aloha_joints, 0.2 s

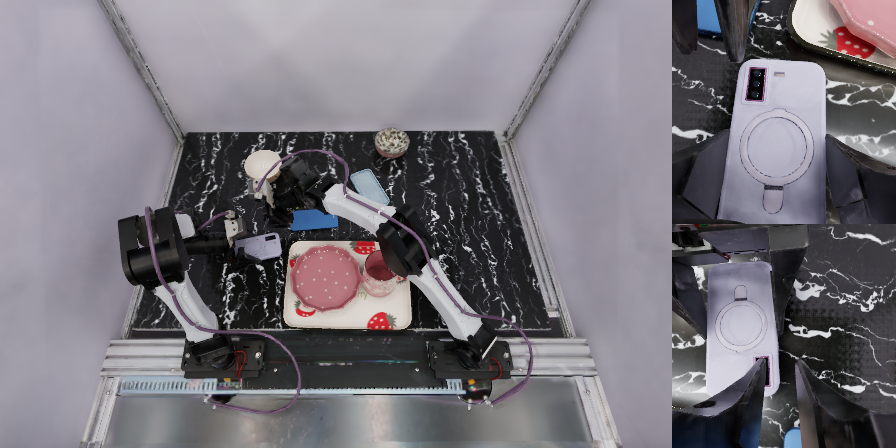R joints 47 146 127 -25 -44 -34, 347 222 85, -15 85 -50, 98 17 1, 24. L joints 18 109 49 -37 66 97, 298 260 27, 25 -88 -41, -96 -27 -1, 76. Camera -171 15 976, 50 1 -87, 0 -100 -1
[0.316, 1.894, 0.856, -0.639, 1.151, 1.692, 0.86, 0.823, 2.554, 2.211, -0.428, -0.759, -0.594, 0.28]

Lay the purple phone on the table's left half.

[0.323, 1.899, 0.857, -0.664, 1.156, 1.696, 0.39, 0.823, 2.581, 2.194, -0.427, -0.750, -0.578, 0.26]
